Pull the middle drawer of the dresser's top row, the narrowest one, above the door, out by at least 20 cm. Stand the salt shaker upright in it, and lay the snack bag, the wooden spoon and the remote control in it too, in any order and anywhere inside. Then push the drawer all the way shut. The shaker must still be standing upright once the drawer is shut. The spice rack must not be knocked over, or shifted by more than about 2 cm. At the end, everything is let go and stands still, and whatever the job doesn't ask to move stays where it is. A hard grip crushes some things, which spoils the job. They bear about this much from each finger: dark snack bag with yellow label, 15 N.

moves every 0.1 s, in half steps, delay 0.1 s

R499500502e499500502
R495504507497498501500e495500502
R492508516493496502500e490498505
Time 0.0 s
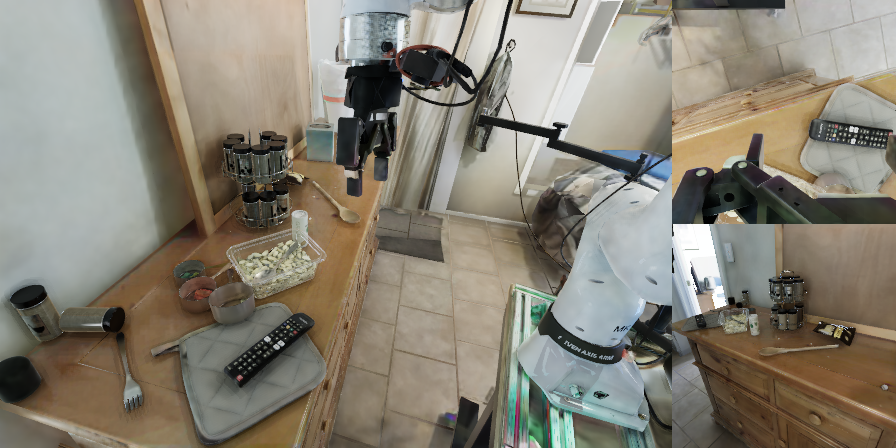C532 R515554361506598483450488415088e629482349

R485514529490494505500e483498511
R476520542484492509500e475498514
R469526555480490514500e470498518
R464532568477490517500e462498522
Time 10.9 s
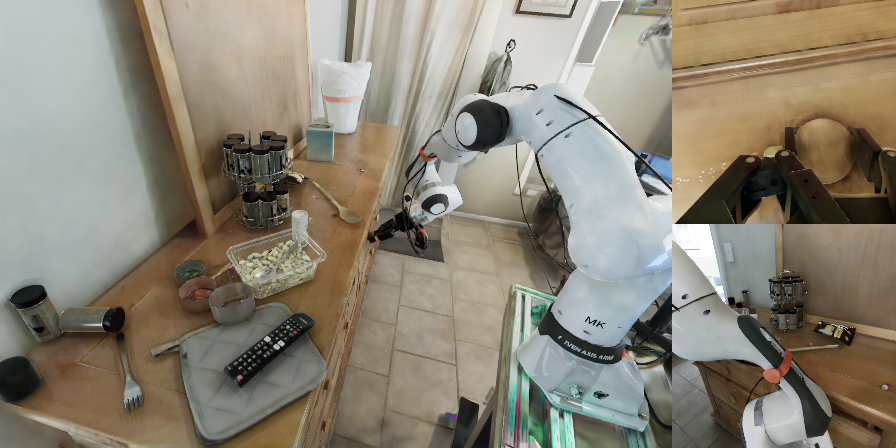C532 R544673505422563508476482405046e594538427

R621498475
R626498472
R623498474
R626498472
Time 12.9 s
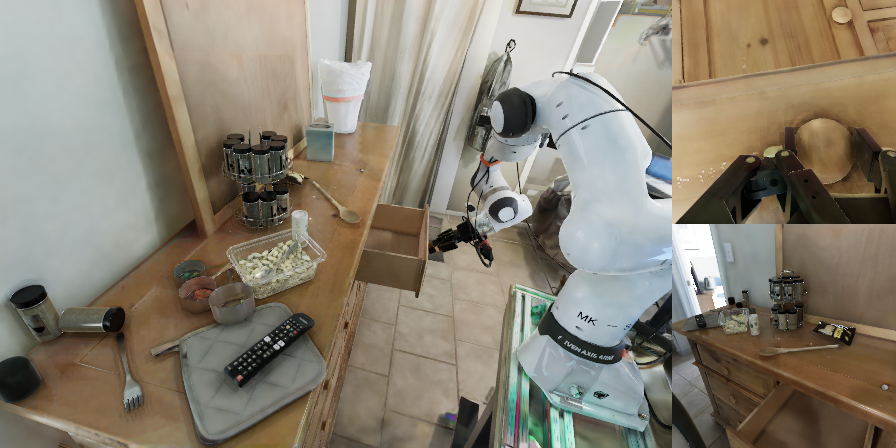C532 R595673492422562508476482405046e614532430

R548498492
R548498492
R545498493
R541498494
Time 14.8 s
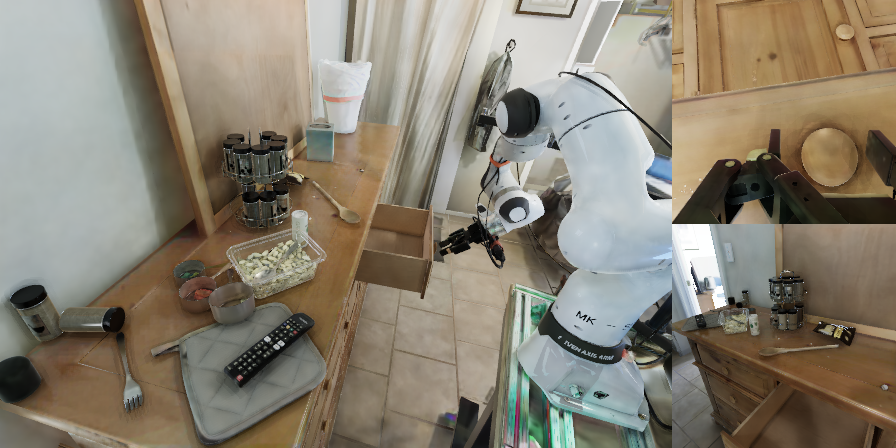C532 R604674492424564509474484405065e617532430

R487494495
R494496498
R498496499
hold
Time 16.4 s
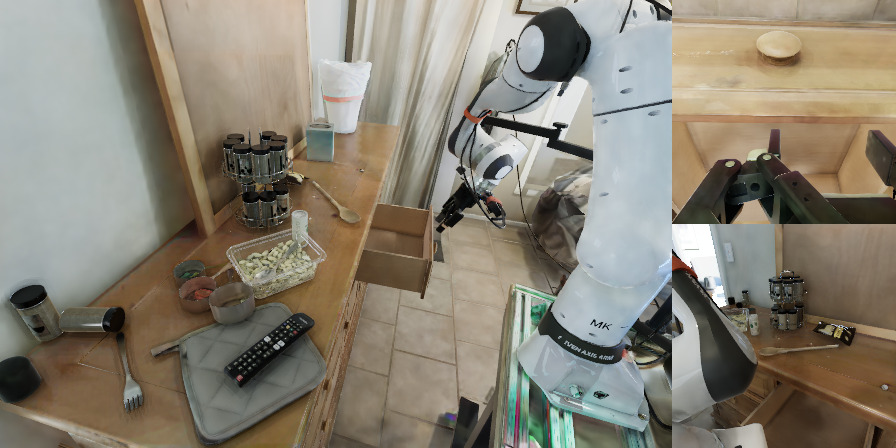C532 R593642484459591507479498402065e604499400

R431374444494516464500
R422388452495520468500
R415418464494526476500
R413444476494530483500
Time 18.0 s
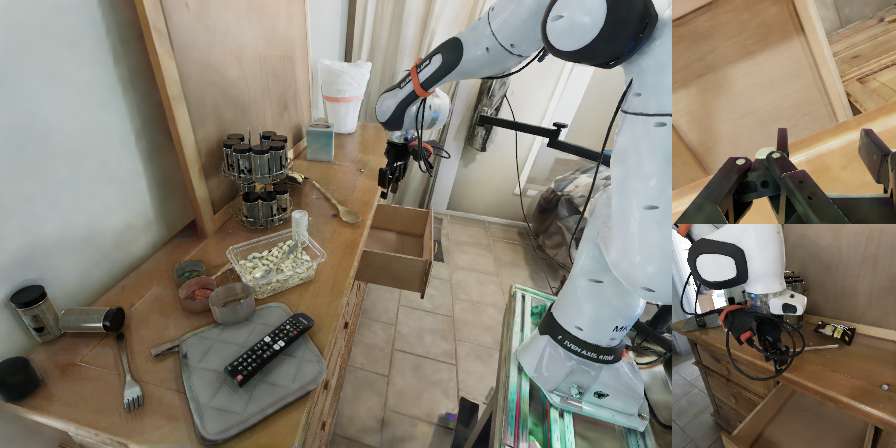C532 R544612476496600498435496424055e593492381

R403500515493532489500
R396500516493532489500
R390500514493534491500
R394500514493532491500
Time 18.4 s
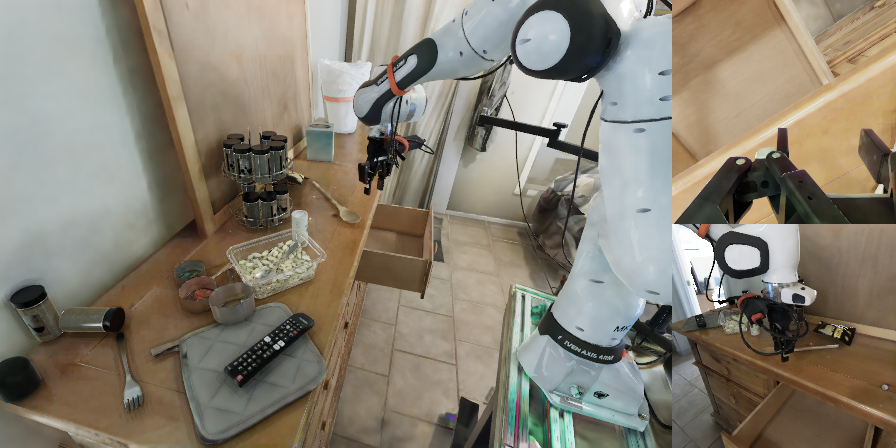C532 R532610478501600494424497435055e584498384

R397500513493530491494
R407502510495526492494
R415504509494524493495
R425506506496520494500
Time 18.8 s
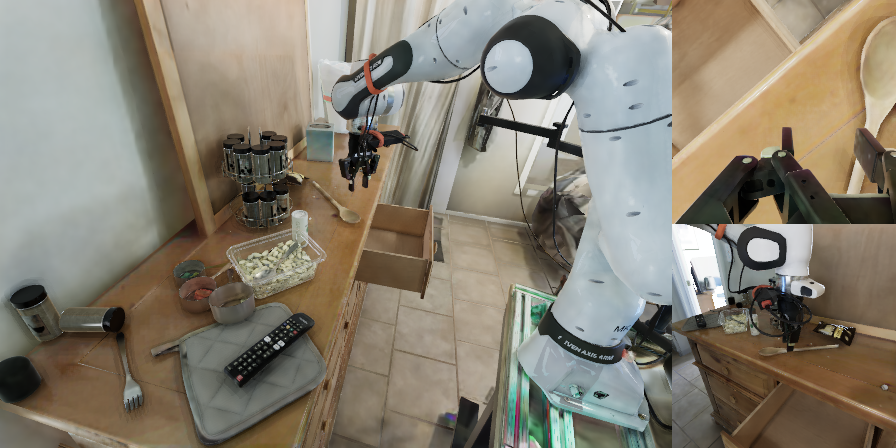C532 R522609479503600492417498444049e577503386

R437506504495516496500
R445506503497514497500
R452506503496512499500
R454506502496512499500
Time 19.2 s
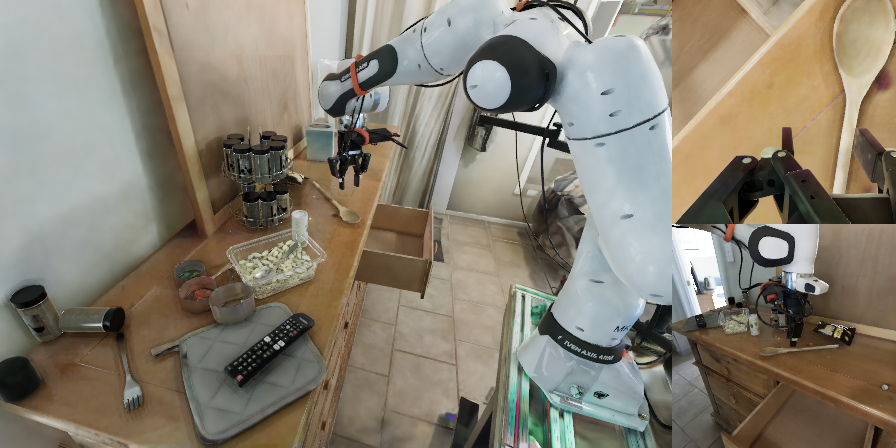C532 R516609480506599490413500450049e573508388

R455506500496510499500
R456506498496510500500
R454506498496510500500
R458508497496508500500
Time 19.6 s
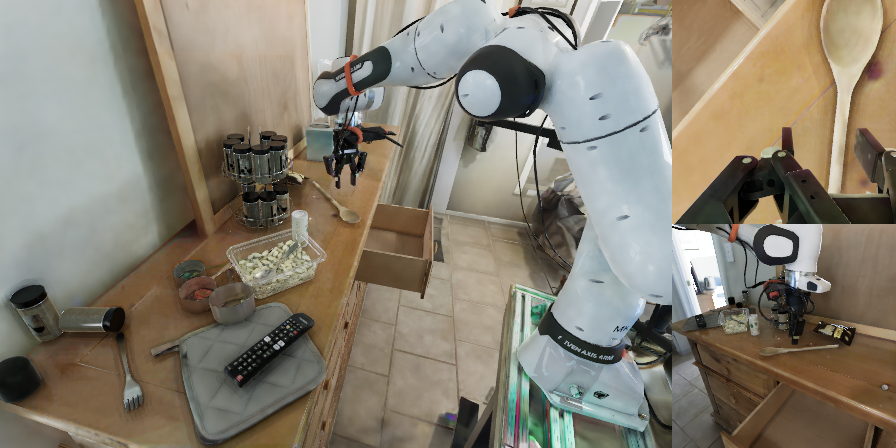C532 R512608480507599489411501454049e571510389

R465508496497506501500
R470508495
R473508492
R473508492
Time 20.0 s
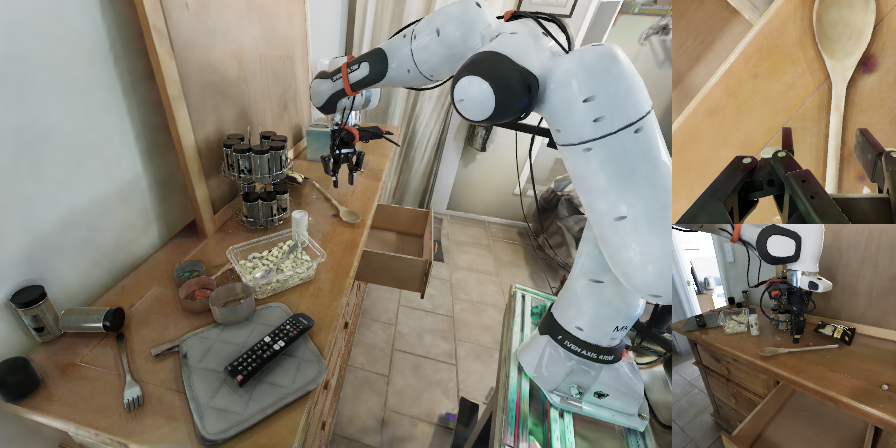C532 R511608481507599489411501455049e570512390

R473508492
R477508493
R484506496
R493504497
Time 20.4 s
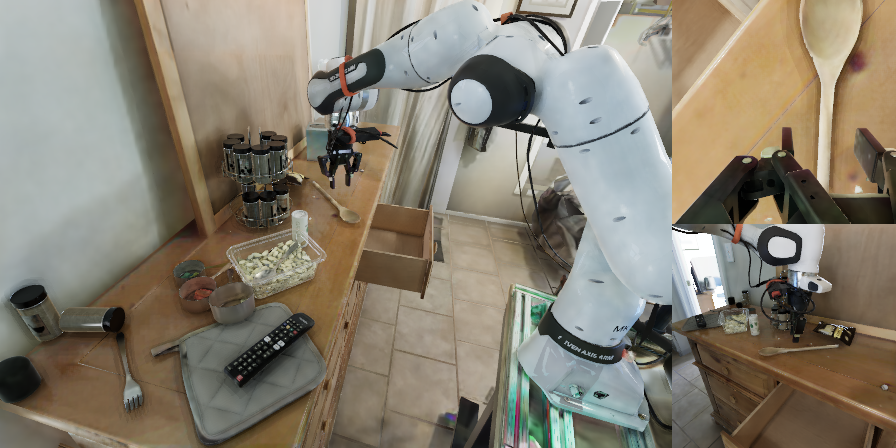C532 R508609480506599488410500456049e569513390

hold
hold
R503496499
R503496499
R503496499
R503498499
R503498499
R503498499
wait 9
R493514502
R486528508
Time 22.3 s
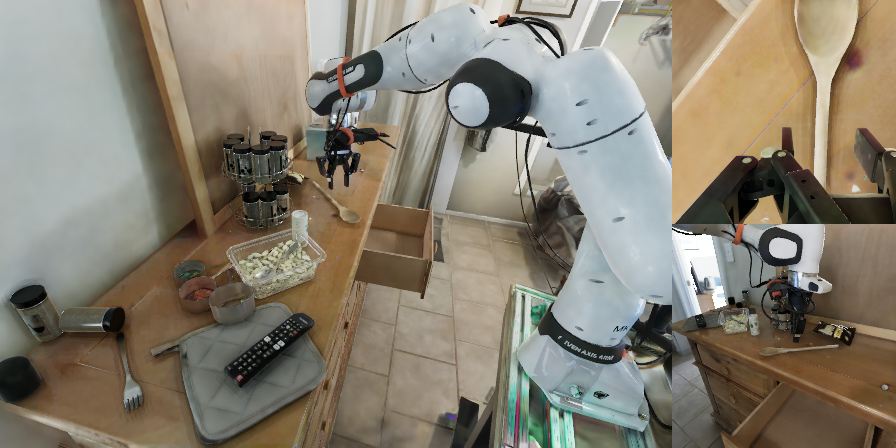C532 R508609480506599488410500456049e568514390

R483544511
R480556514501498498500
R478556519
R479554522
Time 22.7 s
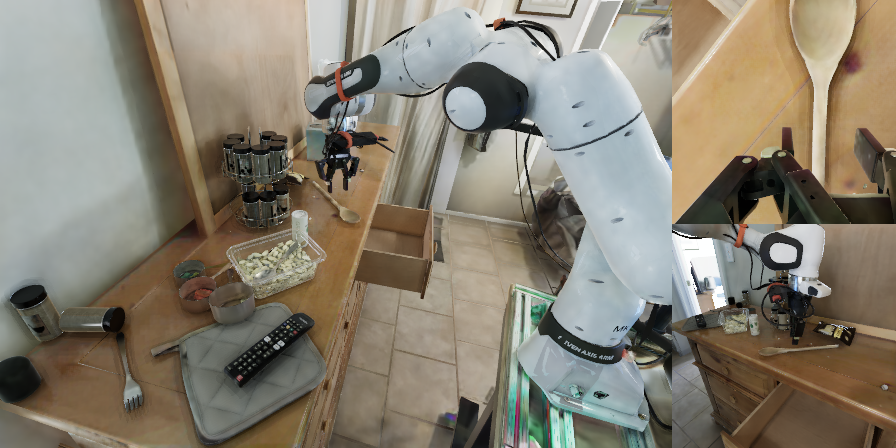C532 R507614479507599486410500456049e567516391

R480548525
R484542526
R484536526
R485528524
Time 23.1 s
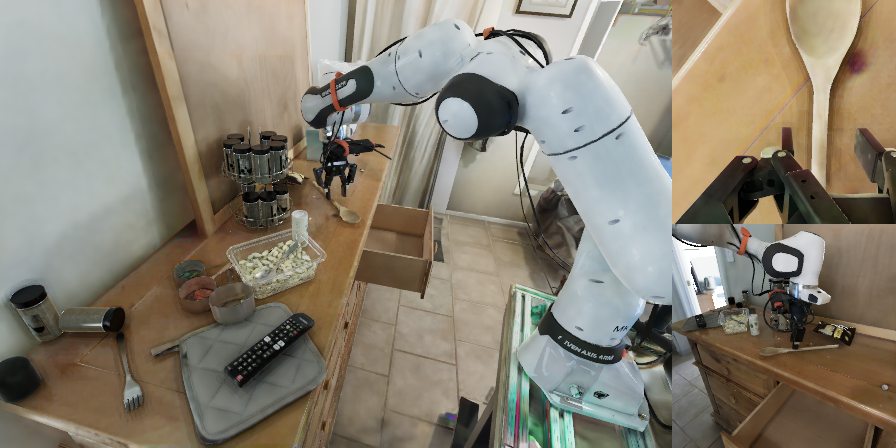C532 R506618479508599486410501456049e565518392

R485528524503496503500
R487530523503496503500
R487534523503496503500
R487530523502498505500
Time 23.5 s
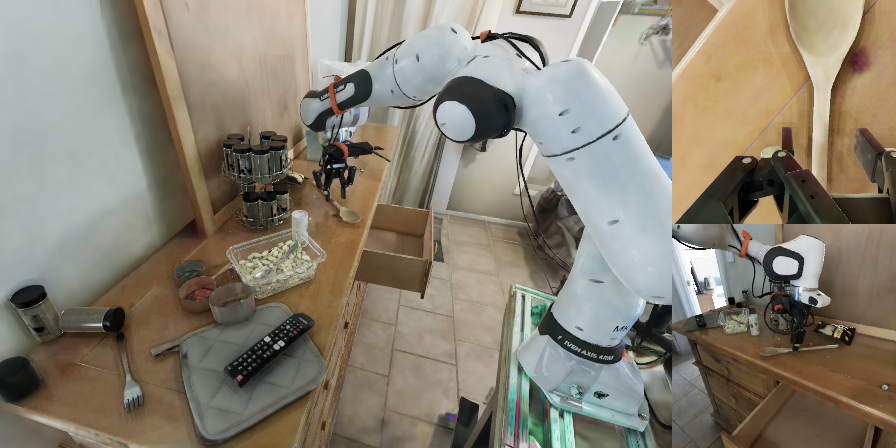C532 R506620479508599486410501456049e565519392

R487526523502496505500
R489520524505496504500
R489516524505496504500
R487516523505496504500
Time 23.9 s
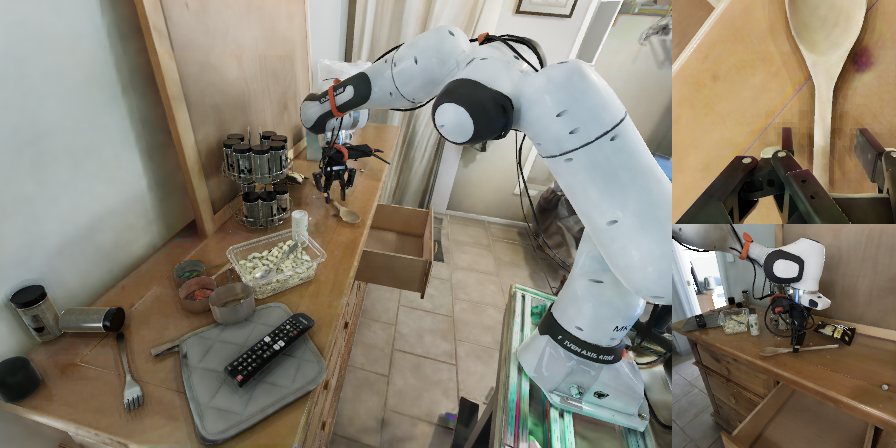C532 R506621479508599486410501456049e564520392

R490516522503496503500
R491514518
R494512515
R496506509
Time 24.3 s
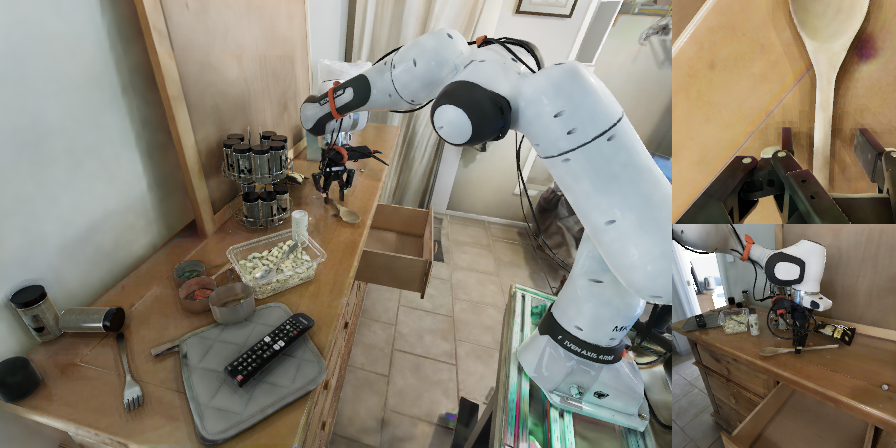C532 R505623481506599487411500455049e564521393

R497502503
hold
R499496497
R501496498
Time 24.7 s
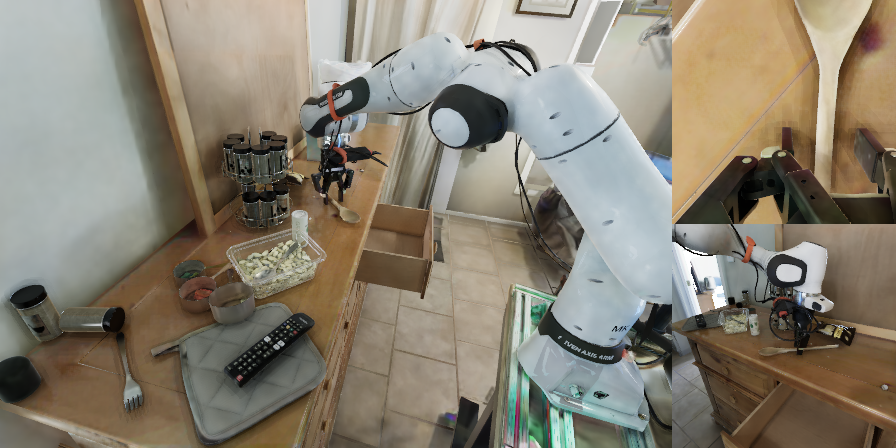C532 R504624482506599488411500455049e564522394

R503498497
R503498497
R503498497
R503498497
R503498497
R503498497
R503498497
R503498497
R503498497
R503498497
R503498497
R503498497
R503498497500500500460
R503498497500500500460
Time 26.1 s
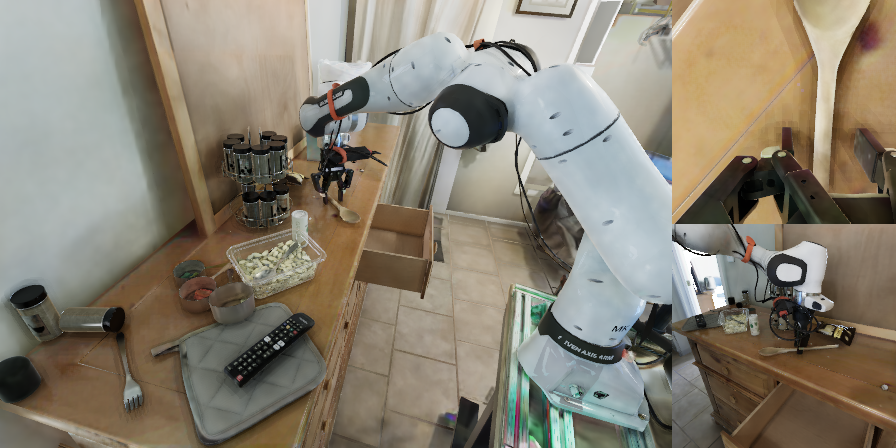C532 R504624482506599488411500455047e564522394

R503498497500500500460
R501500496500500500463
R501500496500500500473
R501498496500500500483
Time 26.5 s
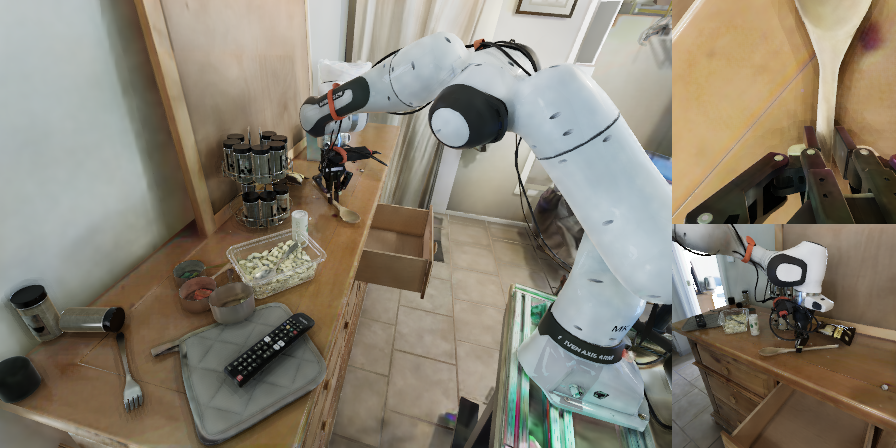C532 R504624482506599488411500455012e564522394

R501498496500500500488
R500498496500500500488
R499500497500500500488
hold
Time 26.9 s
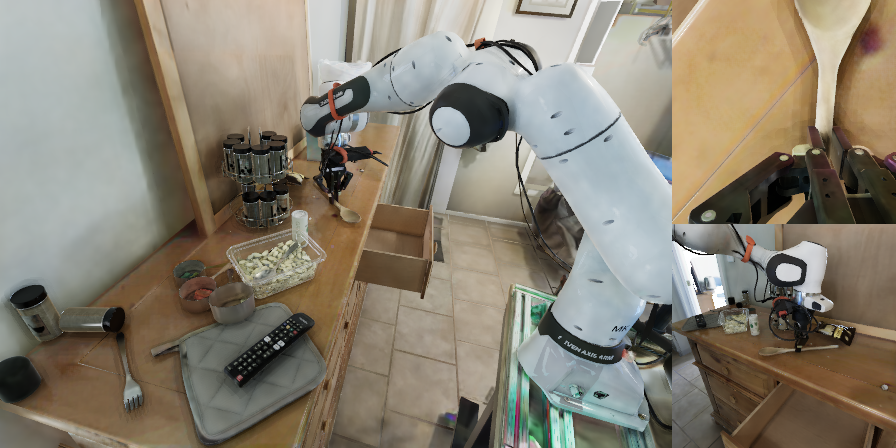C532 R505623482506599487411500455012e564522394

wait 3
R503480503
R505462504
R528450506499504502490
R550446510499506502490
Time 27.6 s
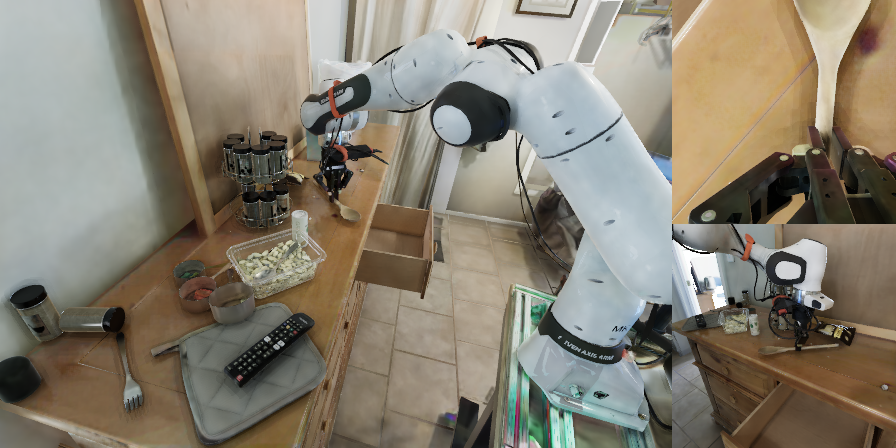C532 R505621482506599488411500455012e565521394

R575458511497510501490
R592472511497510501490
R579486506497508501490
R578498508497506503490
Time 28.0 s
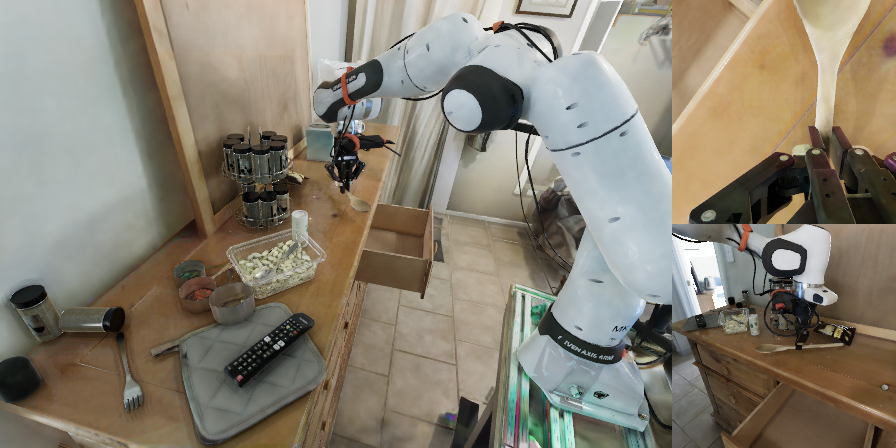C532 R517614485504599487408499461012e569515393

R579504512499508504490
R575508517500508504490
R581508522502508507490
R583506523502508507490
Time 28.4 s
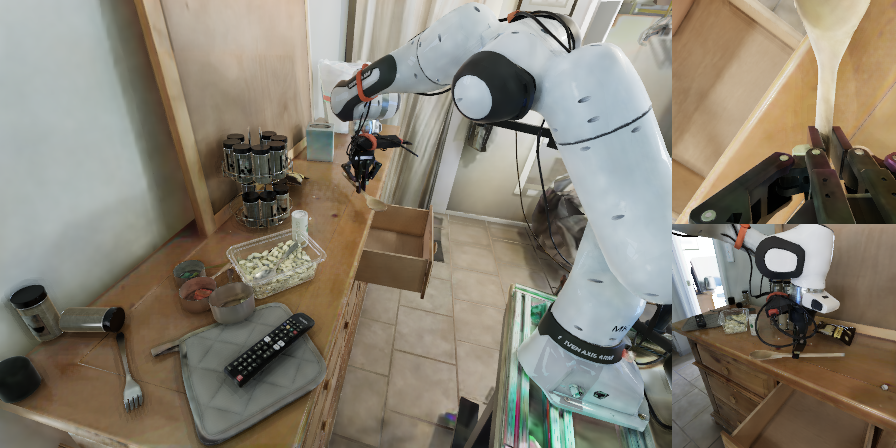C532 R528615486504599485406499465012e573511392

R575504522501508509490
R577502522501510509490
R579502523503510510490
R573502523503508510490
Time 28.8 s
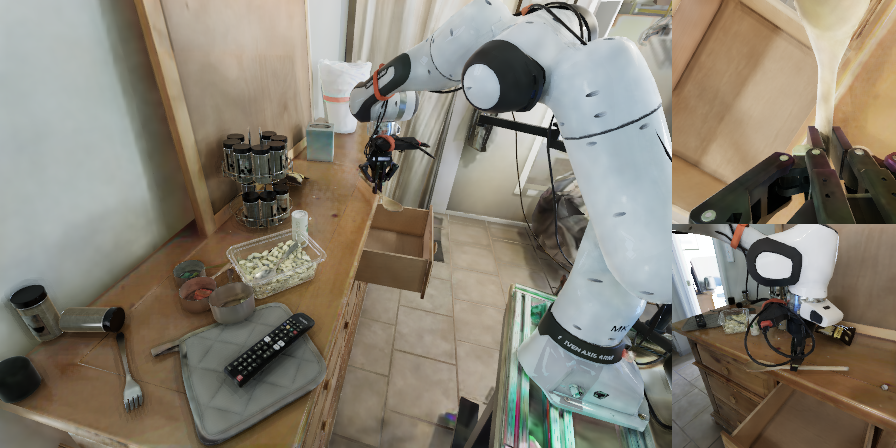C532 R543616489501599484404497471012e577507393

R574504524503508510490
R576504526503510510490
R571504527504510508490
R570516529502508507490
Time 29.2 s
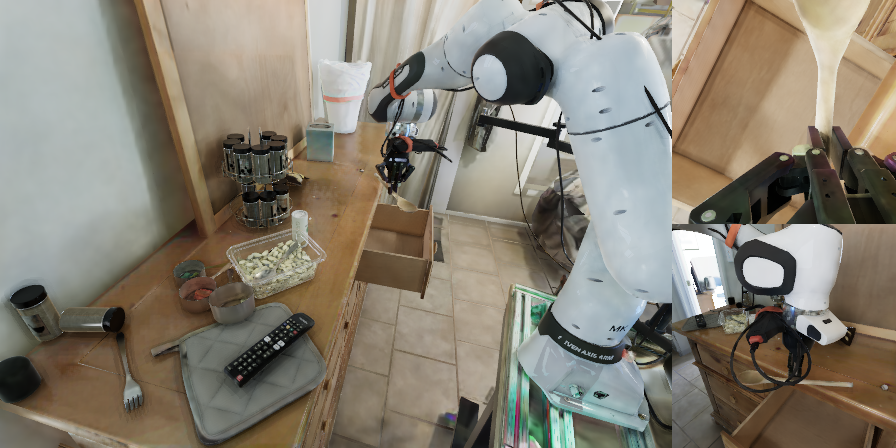C532 R554617491499599484403495476012e581505394

R570526530504508508490
R548524526504506506490
R538544525504504506490
R529560526505502504490
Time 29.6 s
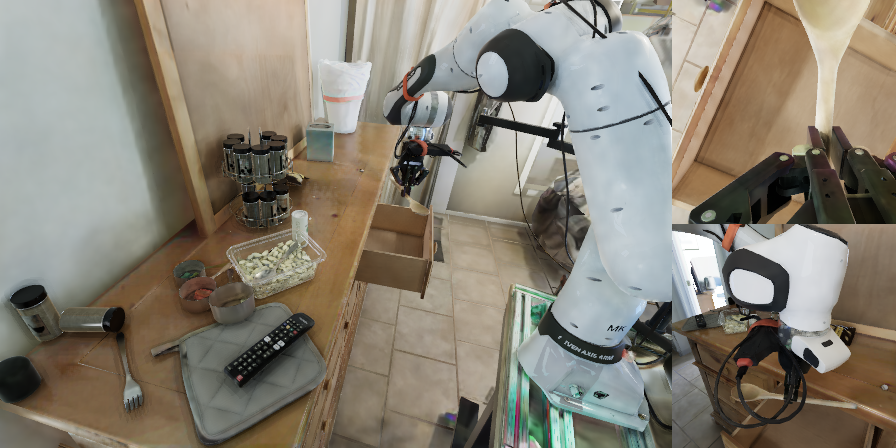C532 R566621493495598483402492482012e584505396

R516556525
R509574527
R501586530
R498588529
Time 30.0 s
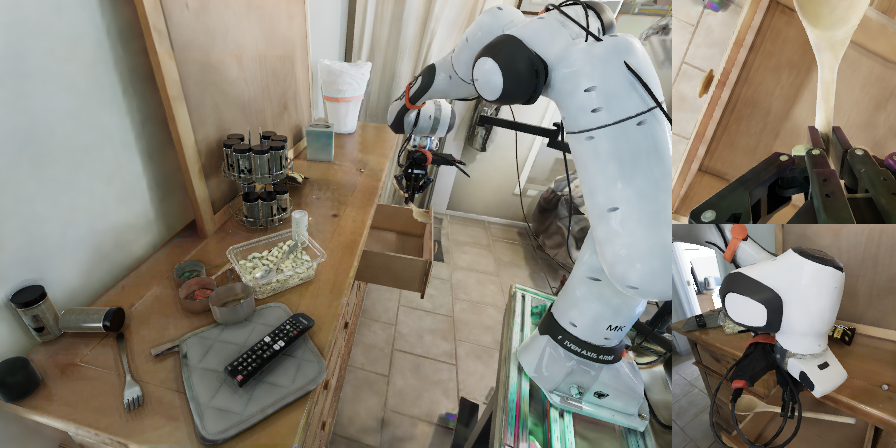C532 R568628493494598483402491483012e583507398

R500598530
R500602530
R499596532
R498598533
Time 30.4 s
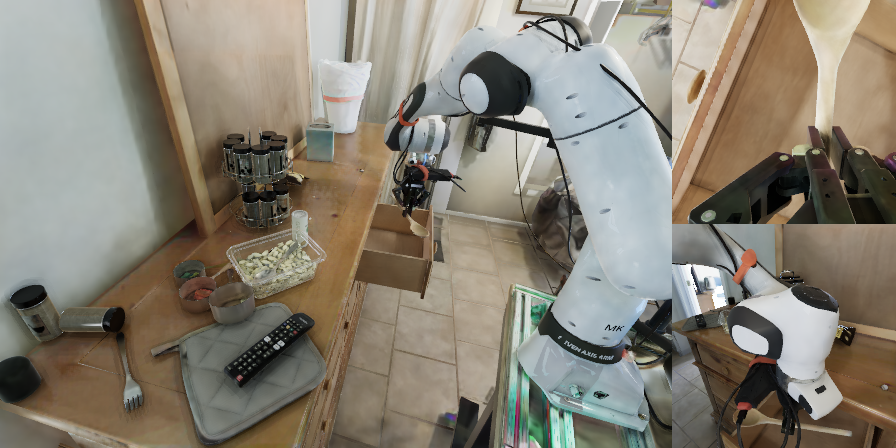C532 R568643493494598483402491483012e579514403

R496600535
R495594537
R495600537
R493604536
